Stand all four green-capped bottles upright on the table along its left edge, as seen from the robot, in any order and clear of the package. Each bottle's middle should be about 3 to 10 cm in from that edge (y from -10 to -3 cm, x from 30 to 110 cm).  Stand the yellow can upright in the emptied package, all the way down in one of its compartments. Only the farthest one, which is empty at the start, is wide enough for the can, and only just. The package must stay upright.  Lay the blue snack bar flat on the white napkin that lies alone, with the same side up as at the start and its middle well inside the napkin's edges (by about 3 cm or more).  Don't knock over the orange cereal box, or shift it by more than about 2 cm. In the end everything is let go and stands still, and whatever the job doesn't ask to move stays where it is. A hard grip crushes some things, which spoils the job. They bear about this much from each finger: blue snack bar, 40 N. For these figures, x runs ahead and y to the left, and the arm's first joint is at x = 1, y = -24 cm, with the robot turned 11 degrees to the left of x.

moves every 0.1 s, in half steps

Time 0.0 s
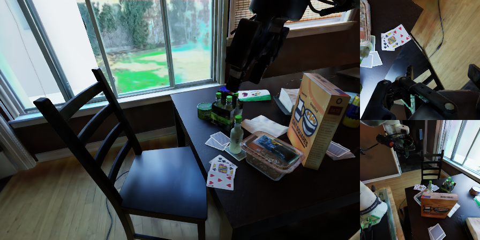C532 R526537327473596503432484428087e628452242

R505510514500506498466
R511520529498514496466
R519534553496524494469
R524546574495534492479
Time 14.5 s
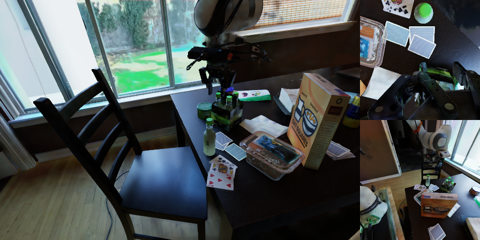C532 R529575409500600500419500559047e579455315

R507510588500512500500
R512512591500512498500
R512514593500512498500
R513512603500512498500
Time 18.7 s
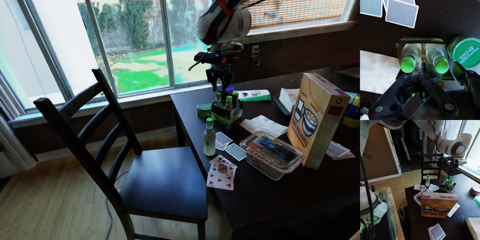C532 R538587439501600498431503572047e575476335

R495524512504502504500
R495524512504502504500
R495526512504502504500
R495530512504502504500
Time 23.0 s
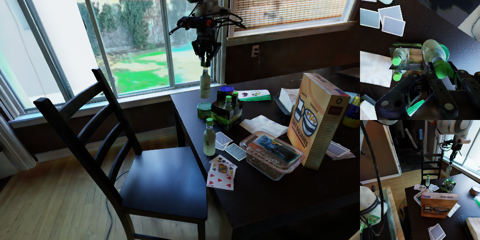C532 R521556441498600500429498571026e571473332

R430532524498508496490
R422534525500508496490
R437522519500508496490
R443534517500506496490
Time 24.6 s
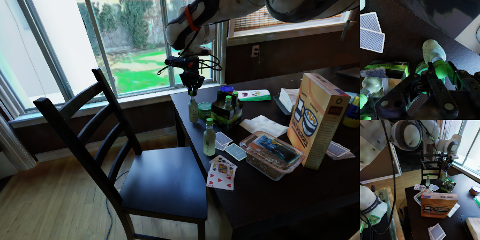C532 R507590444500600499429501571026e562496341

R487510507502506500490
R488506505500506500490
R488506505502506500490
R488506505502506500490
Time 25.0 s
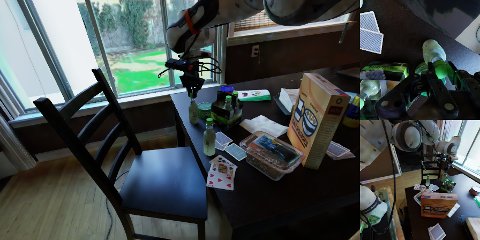C532 R507592444500600499429501571026e562498341

R487506507502506500490
R488504505502506500490
R488500505502506500490
R488500505502506500490
R488500505502506500490
R488500505502506500490
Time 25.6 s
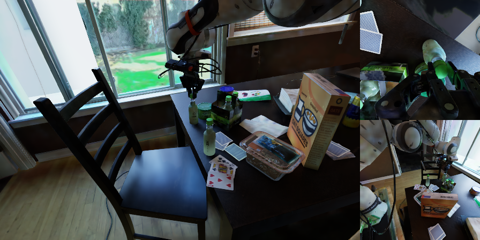C532 R507593444500600499430501571026e562498341

R488500505502506500490
R488500505502506500528
R490500505502504500528
R496500504500502500528
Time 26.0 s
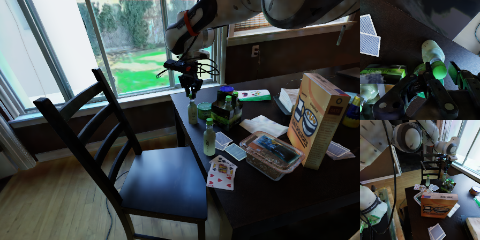C532 R505593444500600500431500573038e561499341

R500500504500502500520
R506502503500500498511
R508502499
R506500497
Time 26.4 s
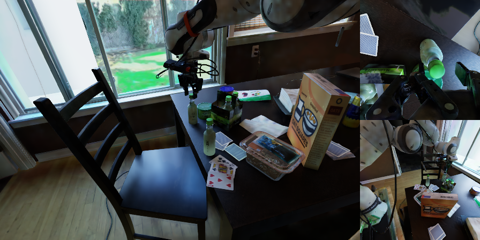C532 R505593445500600501432499573054e561500341

R504500496
R502498496
R502498496
R502498496
R502498496
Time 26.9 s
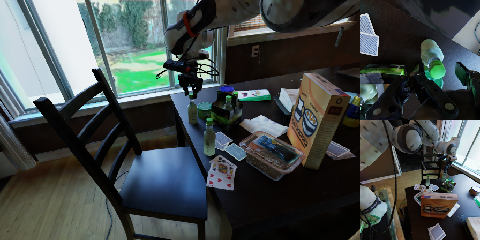C532 R505593445500600500432500573054e561500341

hold
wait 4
R502478500
R502458500
R514422499
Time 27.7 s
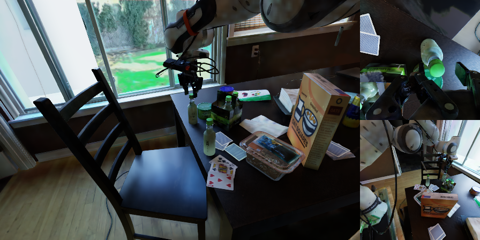C532 R505591445501600500432500573054e561499341

R526390494
R553402487
R579428481
R600460471
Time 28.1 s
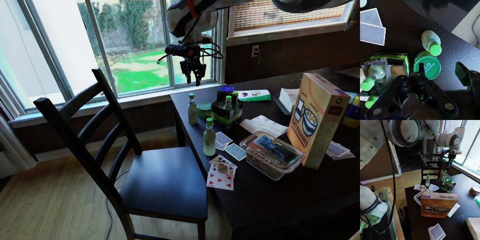C532 R511577447502600502432500573054e563491339

R588486468
R588498468
R587500466
R593500466499498506500
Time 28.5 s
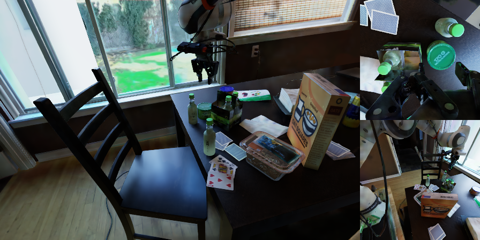C532 R524577445503600500432502573054e568483337

R578498467501498506500
R579494465501498506500
R581494465501498506500
R589496462501498506500
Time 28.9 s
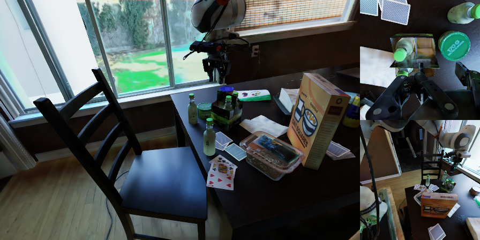C532 R537577444503600499433502574054e573477335

R573496466503496506500
R570498468503496506500
R560500469503496506500
R554502469503496506500
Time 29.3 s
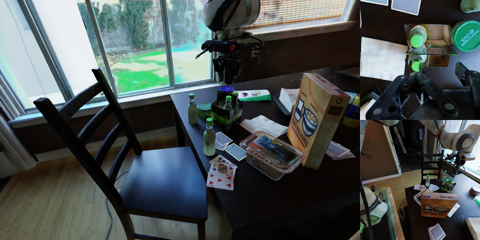C532 R548577442502600499432502574054e577472333

R546504472503498506500
R538504475503498506500
R526502476503496506500
R518504478503496506500
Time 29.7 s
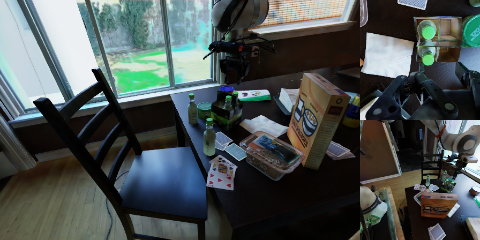C532 R554578441502600498433503574054e579470332

R512506481504496504500
R511508483504496504500
R511510483504496504500
R513512483502496504500
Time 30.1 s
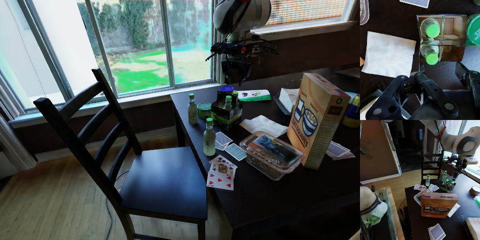C532 R556580440502600498432503574054e579470332

R513508485502498504500
R509504487504498506500
R503502488504496506500
R499500488504496506500
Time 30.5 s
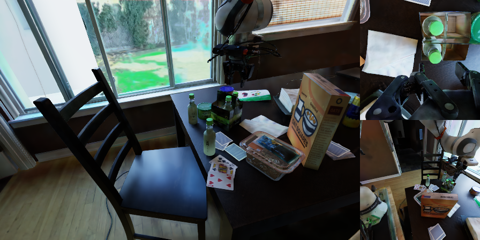C532 R558581440502600498433503574054e580469332

R497498486502496504500
R497496486502496504500
R497496486
R497498486
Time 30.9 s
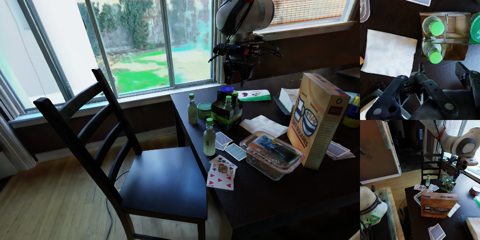C532 R558581440501600500432501573054e580468331

R497500488
R497502494
hold
R500504502
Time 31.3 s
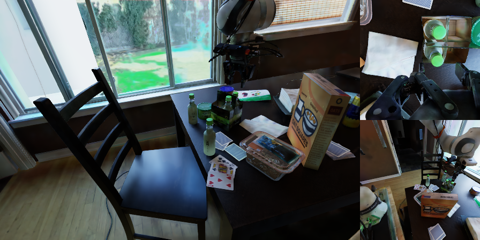C532 R557580438500600500431501572054e581467331

R500502504
R500502504
R500502504
R500502504
R500502504
R500502504
R500502504
R498516504
R499530506
R499542506
R498550504
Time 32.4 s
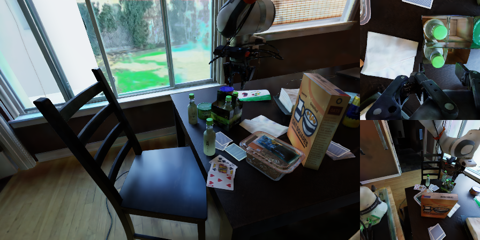C532 R557583438500600500431501572054e581468331

R496548504
R496540502
R496526502
R496520502
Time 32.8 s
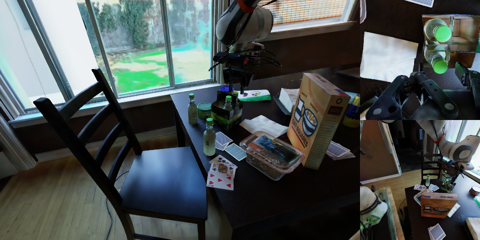C532 R557588438501600499431501572054e580470333

R498518502
R498522502
R498526502
R498524502
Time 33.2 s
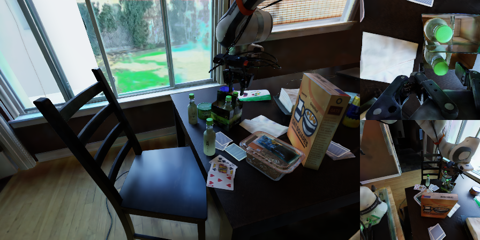C532 R557590438501600500431501572054e580471334

R498518502
R496512502
R496506502
R496506502
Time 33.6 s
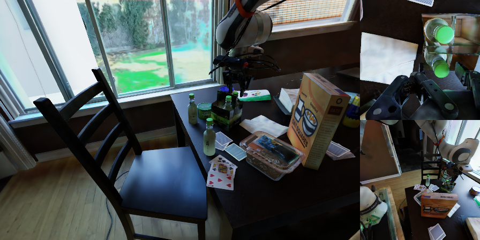C532 R557592438501600500431501573054e579472334

R498504502
R498504502
hold
hold
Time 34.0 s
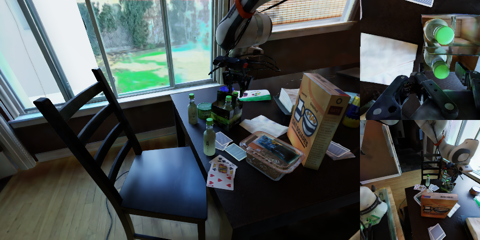C532 R557592438500600499431501573054e579472334

hold
hold
hold
R500500502500500500460
R500500502500500500460
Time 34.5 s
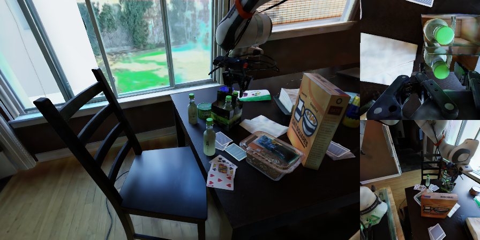C532 R557592438500600500431501573046e579472334

R500500502500500500460
R500500502500500500460
R500500502500500500468
R500500500500500500474
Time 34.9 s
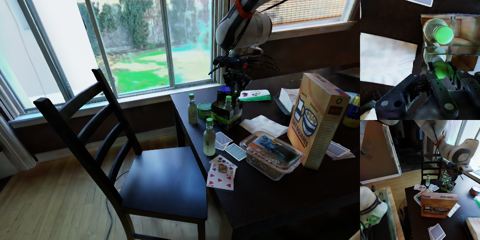C532 R557592438500600500431501573026e579472334

R500500500500500500474
R500500500500500500474
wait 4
R502484496
R503468492498500500490
R503440492
R503414490
R503390488
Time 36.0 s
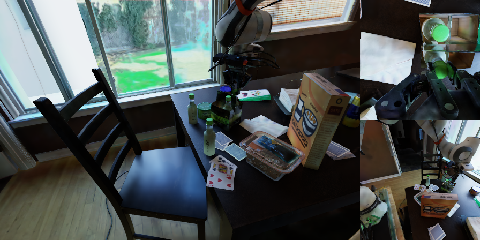C532 R557588440500600500431500573026e580471334

R505378484
R507374483
R510378481
R512374481
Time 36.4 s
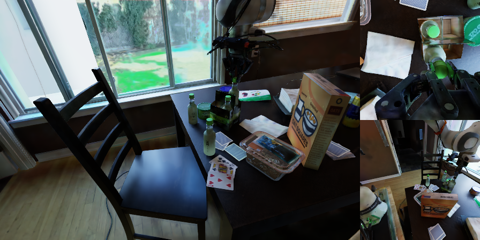C532 R556573440498600500431499572026e581466330

R512372481
R513358483
R511346487
R484354481499500494490
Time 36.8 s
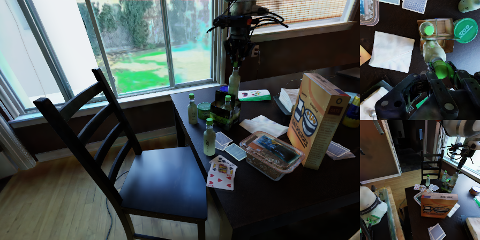C532 R555555440497600500431498572026e583462326

R456368476501502494490
R431416468501502492490
R417458463499504492490
R414488461499504490490
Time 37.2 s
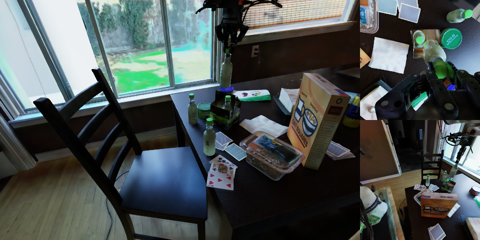C532 R544543437496600501430497571026e581460323

R439498469497506490490
R444502475499506490490
R444502479499506490490
R434502480501506490490
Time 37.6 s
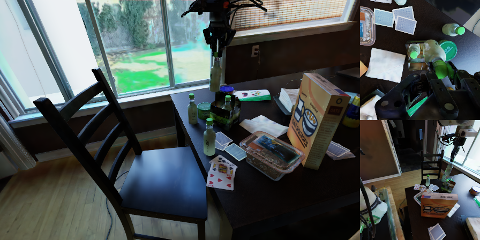C532 R532545433496600499429497571026e577461322

R444500483501506490490
R442508483501506490490
R441518485501506490490
R435526485503506490490
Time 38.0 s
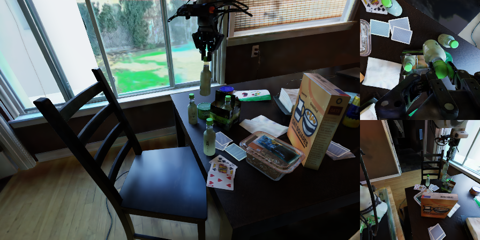C532 R521548430496600498429498571026e573463323

R451520492503506490490
R459536495505506490490
R468550501505506492490
R474556502505506492490
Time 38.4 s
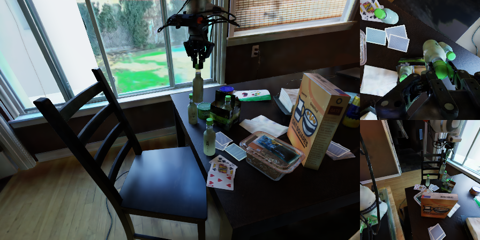C532 R513555428496600497429499571026e570466324

R484570503505506492490
R492578503505506492490
R498574502505506492490
R504578500505506492490
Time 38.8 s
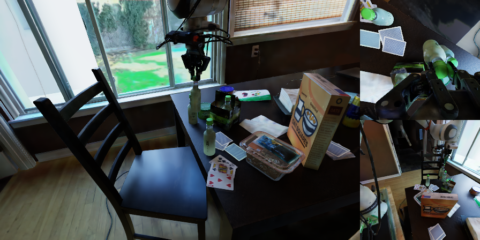C532 R510567429497600497430500571026e567471327

R506580497505506494490
R506574496505506494490
R505570494505504494490
R505562492503504494490
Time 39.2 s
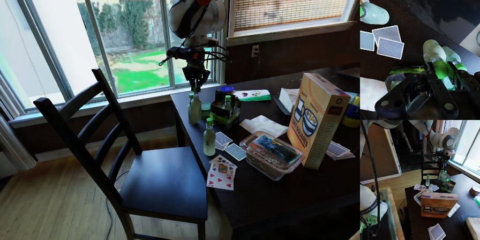C532 R511580429498600498430500571026e565475330

R505552492504504496490
R503540492504504496490
R503530494504504496490
R503522492504504496490
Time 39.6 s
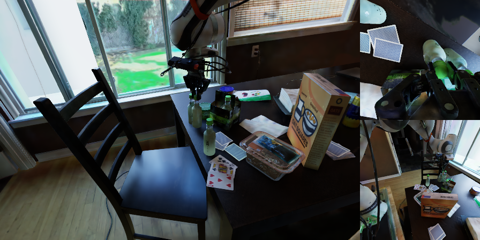C532 R511588429498600498430500571026e564478332

R503516492504504496490
R503512492504504496490
R501506492504504496490
R501506492504504496490
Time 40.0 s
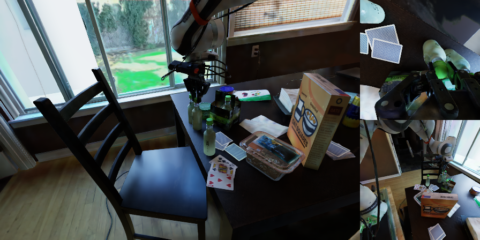C532 R511591429499600498430500571026e563479332

R501508492504504496490
R501508492504504496490
R501504492504504498490
R503502492504504496490
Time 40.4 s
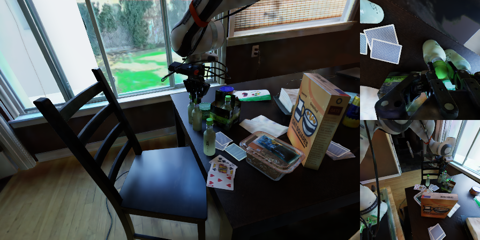C532 R511592429499600498430500571026e563480332

R503502492504504496490
R503502492504504496490
R503502492504504496490
R503502492504504496490
R505502492504504496528
R507502491502502496528
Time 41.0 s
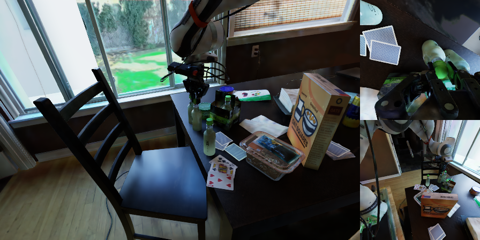C532 R510593429499600499431499573029e563479332

R509502491502502496528
R510498495502500496520
R510492499500500498511
R506488501
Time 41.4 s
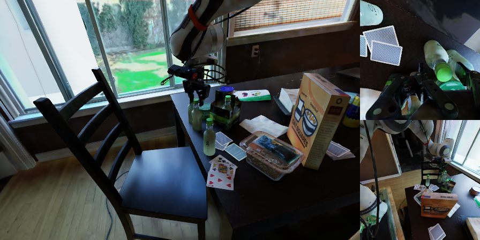C532 R511594428500600500432500573054e562479332

R504488502
R502490498
R502496496
R501500494
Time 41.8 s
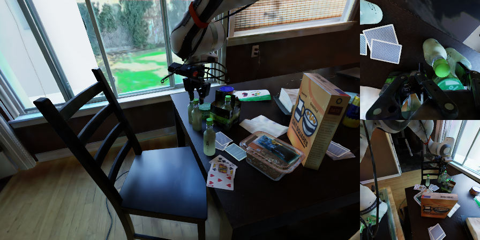C532 R511593429500600501432499573054e563478331

R501502494
R500502496
hold
hold
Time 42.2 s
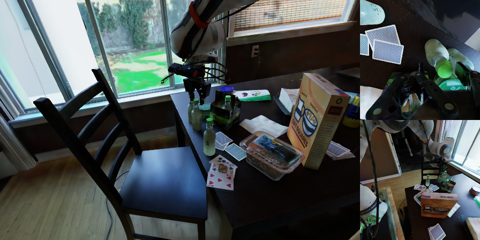C532 R512593428500600500432500573054e563478331

hold
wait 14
R500484500
R500466500
R508430501
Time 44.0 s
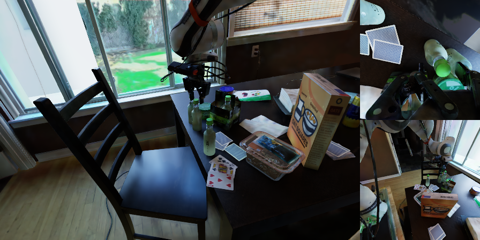C532 R511591428500600499431500573054e563478331

R516398501
R546406500
R574426498
R598454496
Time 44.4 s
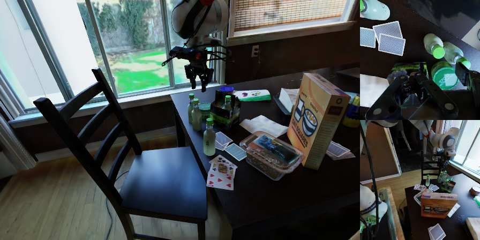C532 R515578430499600500431500573054e567472329

R612482491
R613496486
R609502485
R579502485
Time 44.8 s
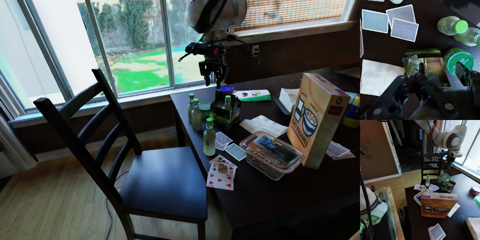C532 R531577431501600498431502573054e572468328

R567502488
R557504489
R553506491506500501500
R549506492506500501500
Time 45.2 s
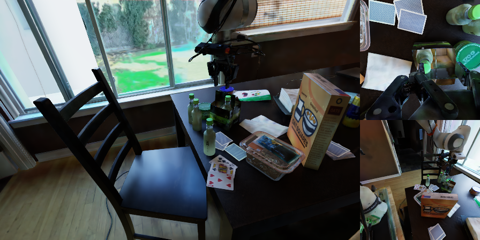C532 R540577431501600497431502572054e575466327

R544506492506502501500
R534502493
R525504492
R522508494
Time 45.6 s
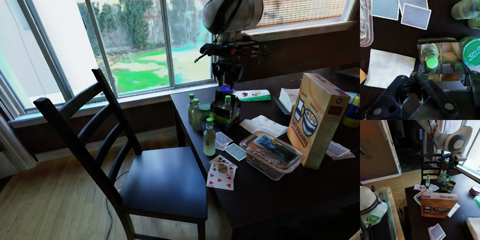C532 R544578430501600498431502573054e577465327

R520510494
R520514494
R520514496
R516510497
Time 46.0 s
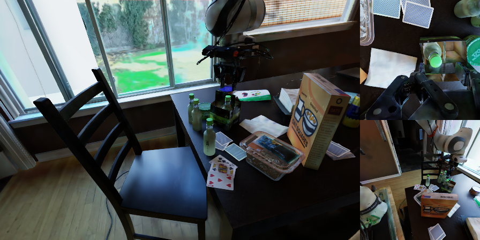C532 R546580430501600498431502573054e577465327

R512506497
R508504497
R506502497
R506502497
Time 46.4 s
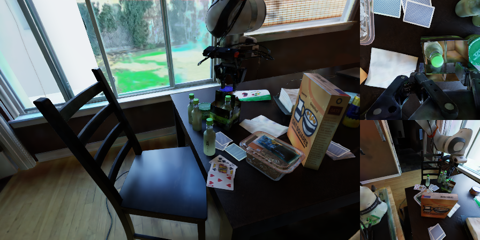C532 R546581430501600498431502573054e577465327

R506500497
R506500496
R504498496
R499496494
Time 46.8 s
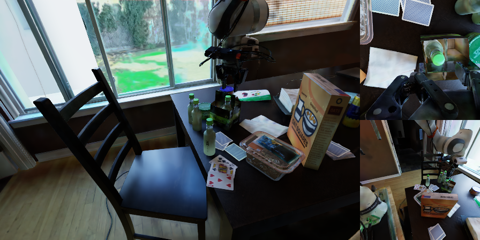C532 R548581430500600500432500573054e577464326

R496496496
R496498498
hold
hold
